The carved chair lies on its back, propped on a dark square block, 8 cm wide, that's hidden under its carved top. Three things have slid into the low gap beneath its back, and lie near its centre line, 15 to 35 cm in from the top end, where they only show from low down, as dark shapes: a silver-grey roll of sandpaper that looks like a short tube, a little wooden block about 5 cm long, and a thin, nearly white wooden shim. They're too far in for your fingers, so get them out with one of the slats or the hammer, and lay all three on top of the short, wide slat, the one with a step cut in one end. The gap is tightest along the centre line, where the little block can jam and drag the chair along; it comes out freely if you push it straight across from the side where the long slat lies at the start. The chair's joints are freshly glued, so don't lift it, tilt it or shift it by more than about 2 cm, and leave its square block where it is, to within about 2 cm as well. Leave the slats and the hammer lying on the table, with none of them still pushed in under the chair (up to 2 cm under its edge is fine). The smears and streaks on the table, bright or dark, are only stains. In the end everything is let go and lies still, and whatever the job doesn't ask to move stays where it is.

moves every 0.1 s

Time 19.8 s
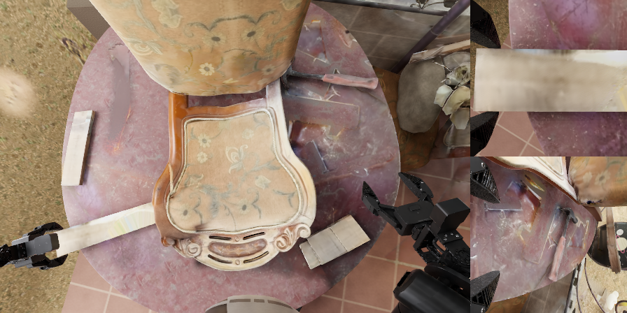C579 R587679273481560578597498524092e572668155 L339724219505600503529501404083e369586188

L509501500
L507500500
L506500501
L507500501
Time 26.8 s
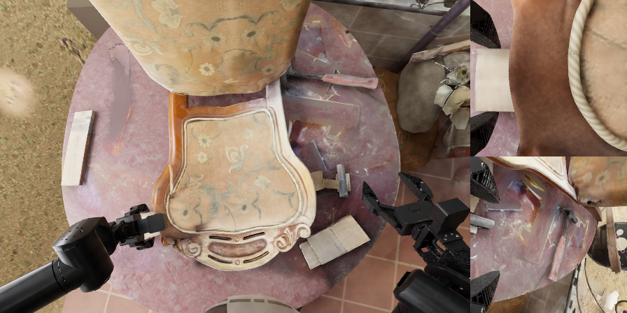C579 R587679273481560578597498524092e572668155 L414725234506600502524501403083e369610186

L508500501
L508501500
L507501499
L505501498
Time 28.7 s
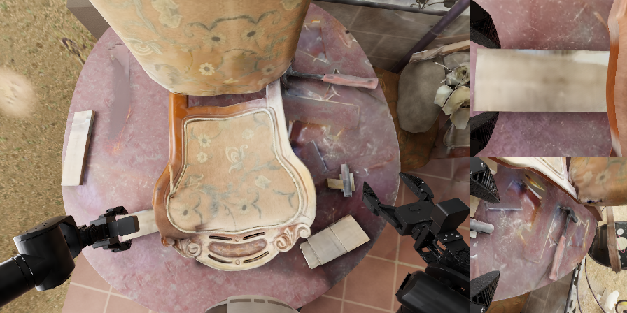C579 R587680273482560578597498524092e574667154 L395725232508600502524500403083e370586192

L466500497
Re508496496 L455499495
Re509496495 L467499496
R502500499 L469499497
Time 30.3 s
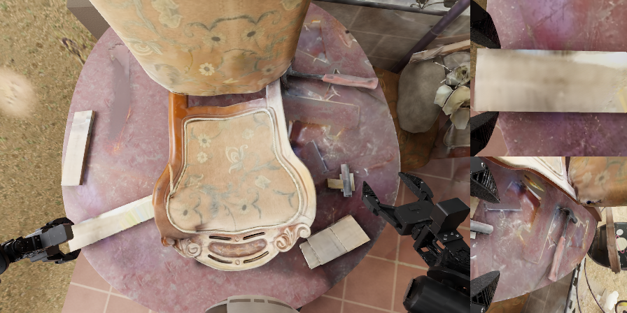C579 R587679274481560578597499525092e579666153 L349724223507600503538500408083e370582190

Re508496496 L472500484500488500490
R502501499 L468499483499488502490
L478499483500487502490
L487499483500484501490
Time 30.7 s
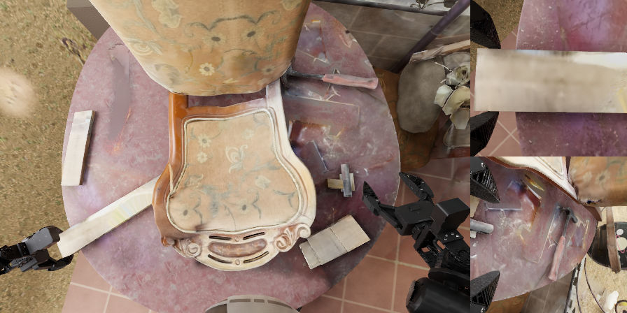C579 R587679273481560578597498525092e581665152 L341724216506600504555500417083e370583188

L496499483500483501490
L503498486500483501490
R497505499499493499463e519490494 L513499488500483500490
R494510499498486497463e531484493 L516499490500483500490
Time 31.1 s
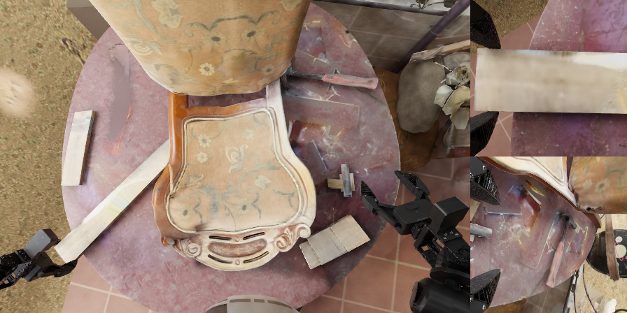C579 R585680274476560576595497532081e584663151 L345724211505600506574501433083e371580188

R497514497496485496467 L522499491500483500490
R494514496496484497481 L525499492500483501490
R493514497496483497495 L530499493499483500490
R493516497496484497500 L532499494500483500490
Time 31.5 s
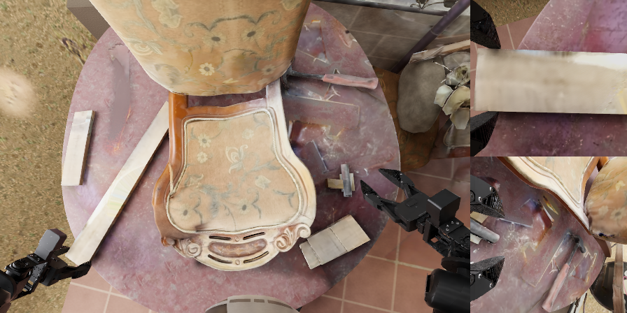C579 R583685273462565566584495553055e597656151 L356725207503600507589501455083e372576187

R493515497496484497500 L533499496500483500490
R492515496496483497500 L534499495500483500490
R493515497497483497500 L533499495500483500490
R493516497496484497500 L534499494500483500490
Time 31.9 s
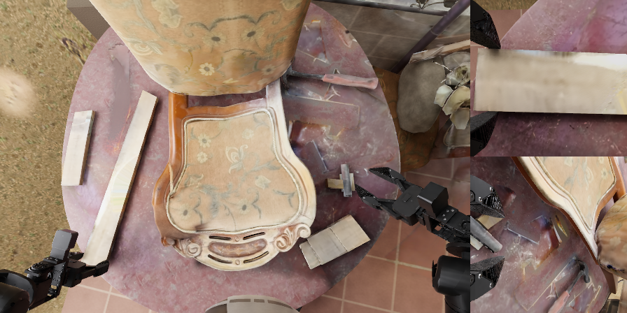C579 R580691271451570552568494573055e606650155 L370725206501600507598501479083e372575186

R493517498496484497500 L533499494500483500490
R493515499497484497500 L534500494500483500490
R494517498497484497500 L519500497500491500514
R494516499497484497500 L507500498500498499511
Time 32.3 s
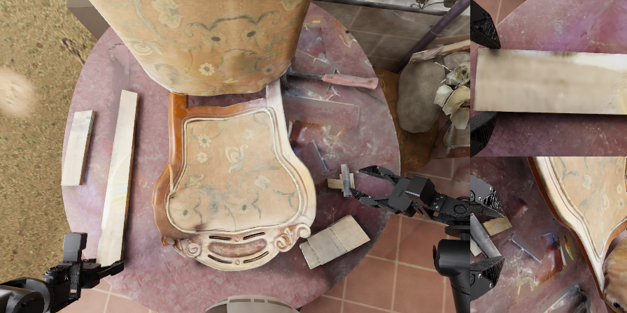C579 R577697270443574536549495587055e614646162 L381725204500600508600501497085e372575185

R494517499496484497500 L499500500500500500509
R493517499497484497500 L499500499500500500505
R494515499497486498500 L499485499
R495513499497488498500 L499470499
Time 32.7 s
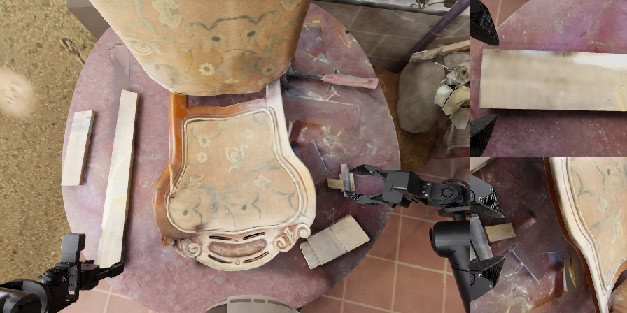C579 R574703269440577520528497596055e618643171 L381721204500600508600500497093e373571185

R497510501498490498500 L498466501
R497506501499494499500 L498478500
R498505501499495499500 L499482499
R498505499499494499500 L500482498
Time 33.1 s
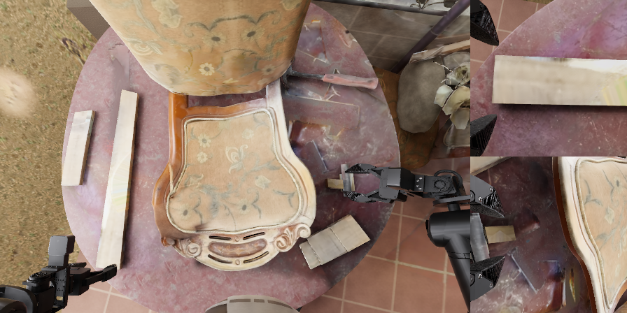C579 R573706269439579512518499598055e618642176 L381711204500600508600500497093e378561184

R498505500500495499500 L499483499
R498504501500496499500 L499486499
R498503500499497500500 L499489499
R499502501 L499491499
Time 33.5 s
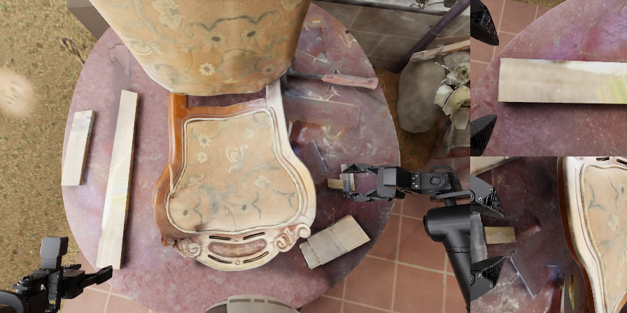C579 R572708269440579508513499599055e618643179 L381706204500600508600501497093e381556183

R500502501500498500500 L499493499
R499501500 L499493499
R499501500499498499500 L499494499
R499502500 L500494499
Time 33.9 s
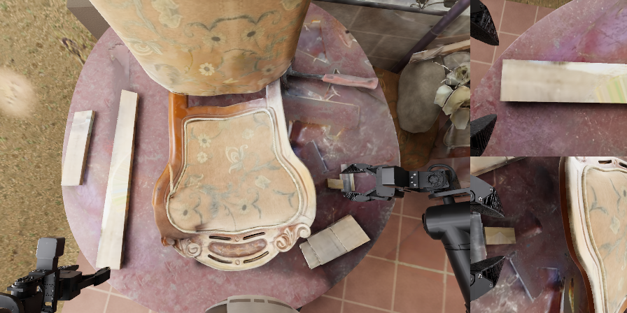C579 R572708269440580506510500600055e618643180 L380703204500600508600501497093e382553183

R499501501500498500500 L500494499
L500496499
hold
hold
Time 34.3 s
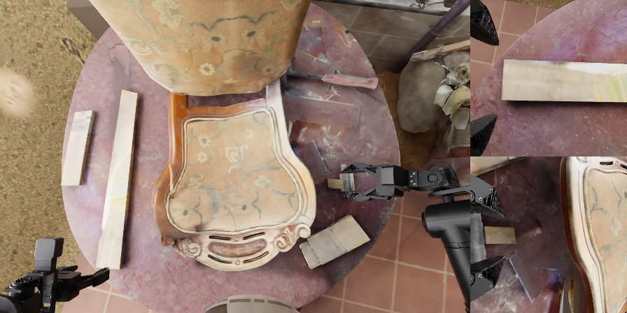C579 R572709269440580505508500600055e618643181 L381702204500600508600501497093e383552183

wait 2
R495509501
R491516501
R490515500
R493512500
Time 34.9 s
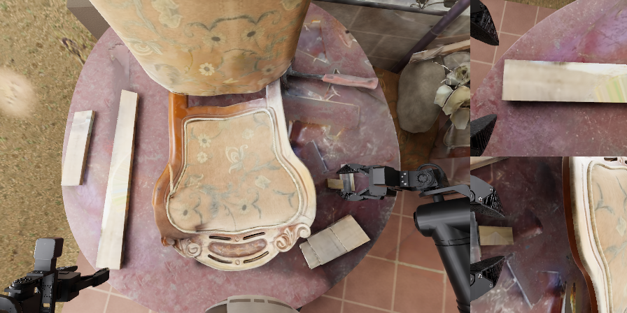C579 R569714269440580505508500600055e616645182 L381702204500600508600501497093e383552183

R496511501
R497510501
R498506501
R498505501
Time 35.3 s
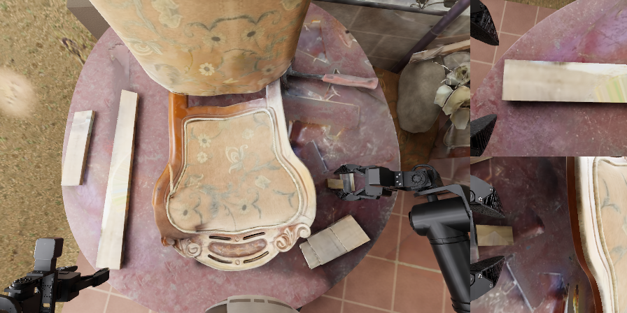C579 R569717269440580505508500600055e615646182 L381702204500600508600501497093e383552183

R499506501
R499506500
R499506500
R499506501
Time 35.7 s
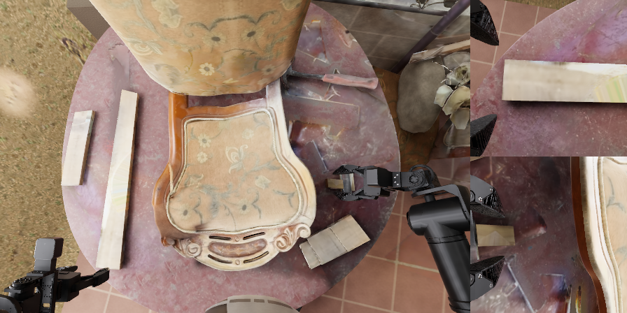C579 R568720269440580505508500600055e614647183 L381702204500600508600501497093e383552183

R499505501
R499502501500499500460
R499501500500499500460
R499500500500500500460
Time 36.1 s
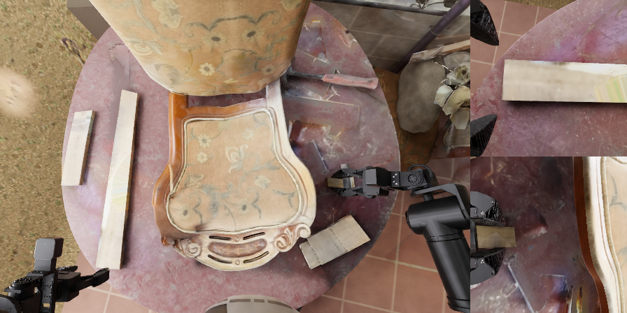C579 R568720269440580505507500600030e614648183 L381702204500600508600501497093e383552183

R499500500500500500470
R500500500500500500471
R500500500500500500471
R499500500500500500471
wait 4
R498482498500501500490
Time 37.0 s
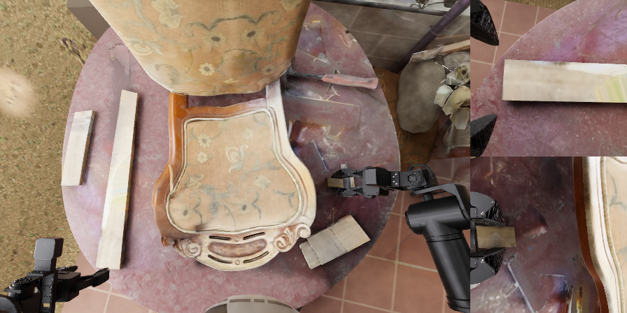C579 R568719269440580505508500600029e614647182 L381702204500600508600501497093e383552183

R496463497500502500490
R495467485501508500490
R493481473501515500490
R492495462499517500490
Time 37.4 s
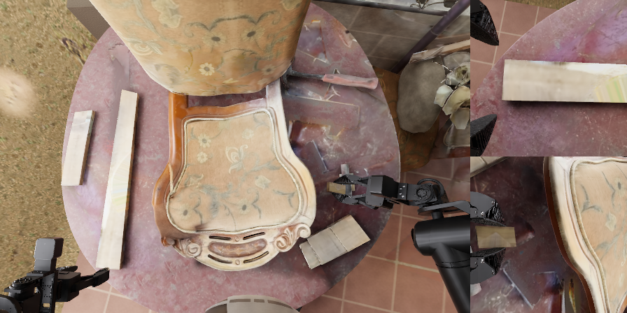C579 R566709263442580515524500597029e616644170 L381702204500600508600501497093e383552183

R492498463500517500490
R491500463500517500490
R491500463500517500490
R491499463500517501490
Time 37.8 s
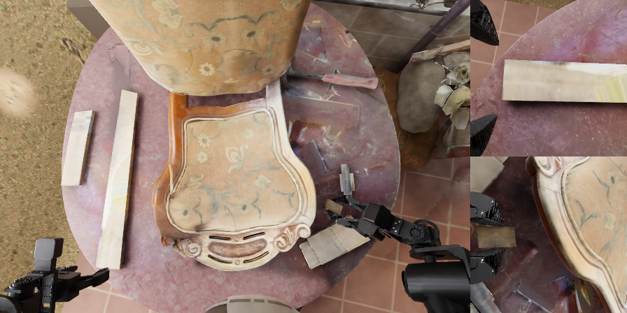C579 R562709249448580530548499588029e609643148 L381702204500600508600501497093e383552183

R492499464499518501490
R492499464499518500490
R491499464500517500490
R491500463499517501490
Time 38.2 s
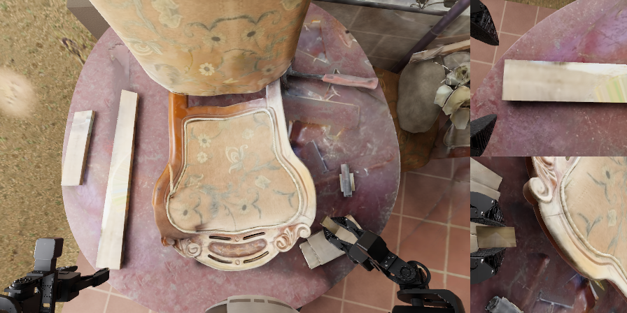C579 R559709235457580543569499572029e595639127 L381702204500600508600501497093e383552183

R491500463499518501490
R493500477499511501490e471482472
R493501479499509501490
R495500480500510500490
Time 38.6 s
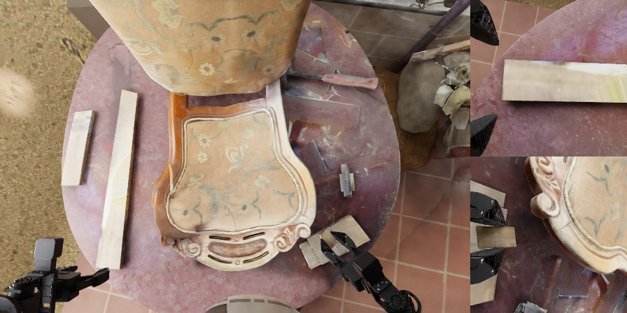C579 R557709226466580550582499558029e582631114 L381702204500600508600501497093e383552183

R492501476499510501490
R496500486499506500490e498478490
R496504489499504501490e508483496
R497506491500503500490
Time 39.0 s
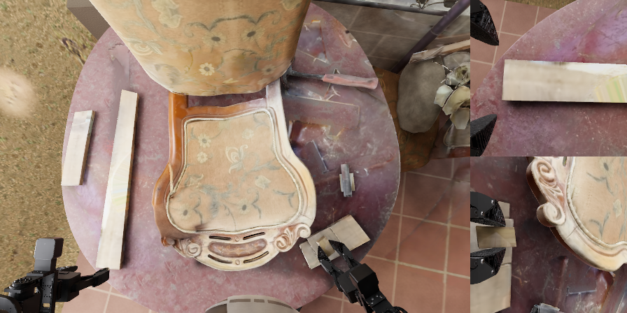C579 R556709221470579553587499550029e578623109 L381702204500600508600501497093e383552183

R497509489499504500490
R498507492499503501490
R498506495e515493502
R500506498e521495505
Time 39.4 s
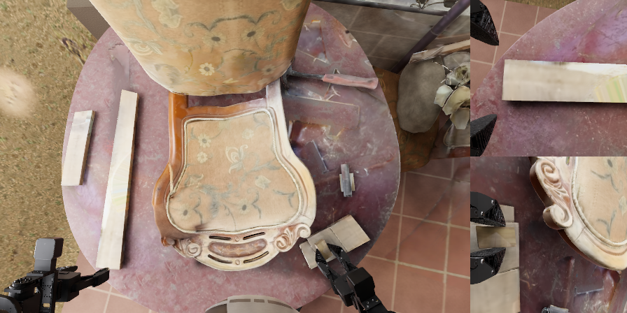C579 R555712219472580554589500546029e579620109 L381702204500600508600501497093e383552183

R500507498
R501506499
R500506500
R499503501501500500514e510500503
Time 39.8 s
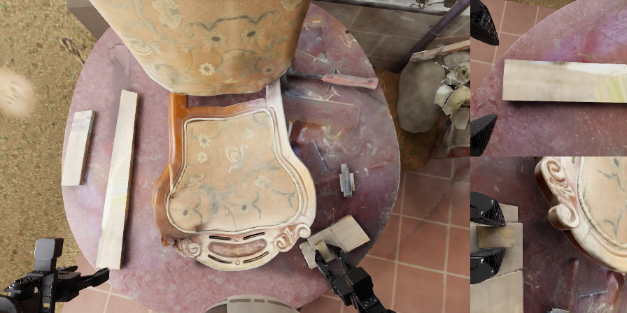C579 R555714218472580553589500546029e581620110 L381702204500600508600501497093e383552183

R499501501501500499510e510498503
R499501499500499500508
hold
hold
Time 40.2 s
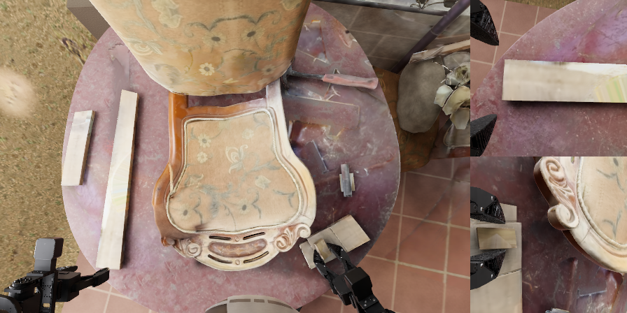C579 R555715218472579554588500547037e583620110 L381702204500600508600501497093e383552183

hold
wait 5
R502483504499501500513
R504466509499502500513
R509471524502505499510
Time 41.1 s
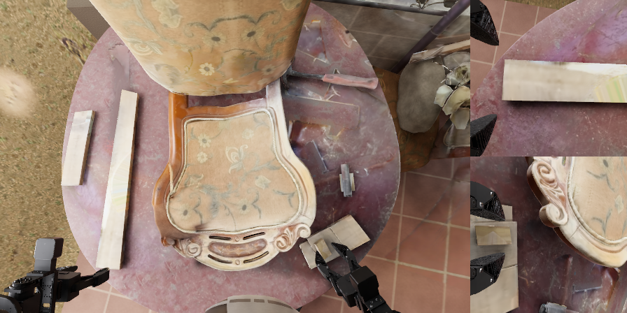C579 R556708220473581553589501545047e583621111 L381702204500600508600501497093e383552183

R515488532501507499500
R516494538501508500500e505548524
R515492542502508500500e505548529
R516494541502508499500
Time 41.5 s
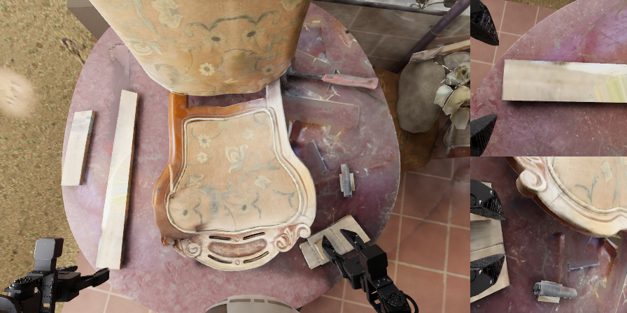C579 R563707232479582554594501534049e584637119 L381702204500600508600501497093e383552183

R516494541503508499500
R509495527503504500500
R510497525501505500500
R514500529499507500500
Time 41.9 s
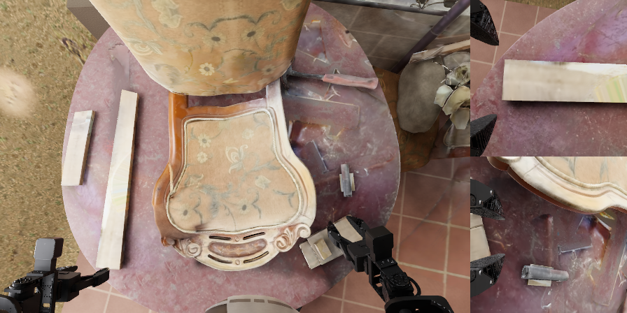C579 R568707242485582555597501526049e583650130 L381702204500600508600501497093e383552183

R515496540502508500500e500534544
R508496526502505500500e502517526
R511498524501505499500
R514501529500507499500
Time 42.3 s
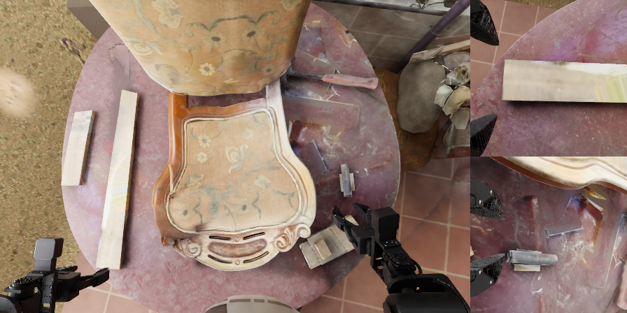C579 R573707253490582556598500517049e583660143 L381702204500600508600501497093e383552183

R513500535501507500500
R507499524501504501500
R506499519501504501500
R507501517500505500500
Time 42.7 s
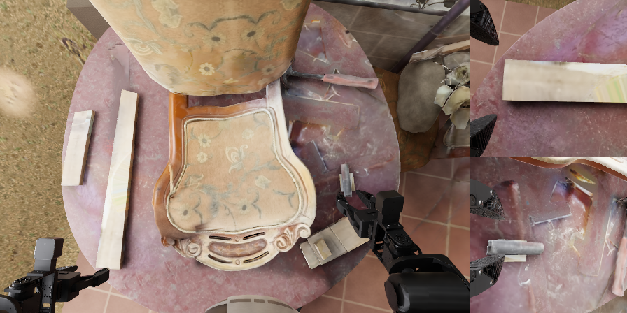C579 R576707262494581558599500511049e582665154 L381702204500600508600501497093e383552183

R509500517500504500500
R509500514500503499500e514499517
R508500512500503499500
R505500509
